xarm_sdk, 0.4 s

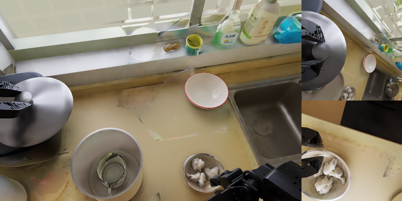R 272 -217 47, 16 14 -98, 93 30 20, 18. L 509 264 375, 29 -66 -70, -91 -41 1, 36. Camera 173 21 821, 52 -10 -85, -19 -98 0
right.set_servo_cartesian([271.9, -217.4, 46.9, 168.6, -4.6, 108.5])
right.set_gripper_position(170)
left.set_servo_cartesian([509.1, 263.6, 375.4, 179.5, -45.9, -65.3])
left.set_gripper_position(329)

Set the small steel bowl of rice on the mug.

right.set_servo_cartesian([270.8, -217.5, 44.0, 168.8, -4.5, 108.4])
right.set_gripper_position(174)
left.set_servo_cartesian([509.0, 263.5, 375.3, 179.4, -45.9, -65.3])
left.set_gripper_position(213)
